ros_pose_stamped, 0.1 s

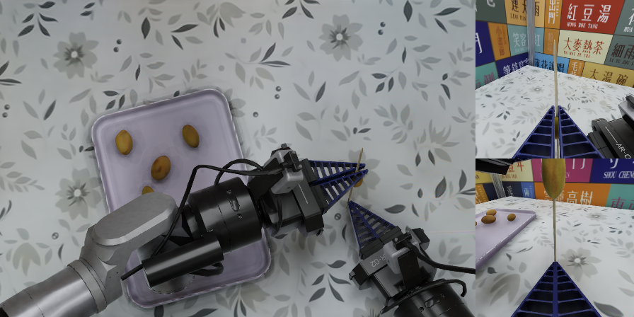R 350 -149 36, 85 49 -19, 50 -87 0, 2. L 375 -143 157, 32 -94 -5, -94 -33 12, 7. Camera 134 28 1151, 26 -1 -97, -3 -100 0
right_pose: {position: {x: 0.3496, y: -0.1493, z: 0.0363}, orientation: {x: -0.744, y: -0.199, z: -0.617, w: 0.165}}
right_gripper: {position: 0.0016}
left_pose: {position: {x: 0.3755, y: -0.1427, z: 0.1573}, orientation: {x: 0.613, y: -0.385, z: 0.536, w: 0.433}}
left_gripper: {position: 0.0071}

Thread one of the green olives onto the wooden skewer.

right_pose: {position: {x: 0.3500, y: -0.1491, z: 0.0363}, orientation: {x: -0.743, y: -0.199, z: -0.617, w: 0.165}}
right_gripper: {position: 0.0000}
left_pose: {position: {x: 0.3768, y: -0.1368, z: 0.1444}, orientation: {x: 0.592, y: -0.434, z: 0.561, w: 0.382}}
left_gripper: {position: 0.0059}
